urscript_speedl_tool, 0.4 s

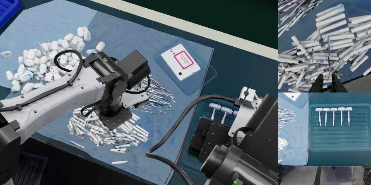R 166 578 157, 19 88 44, 92 -1 -38, 94. L -72 810 284, -3 100 -2, 56 0 -83, 13. Camera 890, 0 91 41, 100 0 0

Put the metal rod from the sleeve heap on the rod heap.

speedl(in_tool([0.000, 0.000, 0.000, 0.00, 0.00, 0.00]), a=5) # right
rq_move(0) # right
speedl(in_tool([0.001, 0.002, 0.027, 0.01, -0.01, -0.08]), a=5) # left
rq_move(222) # left
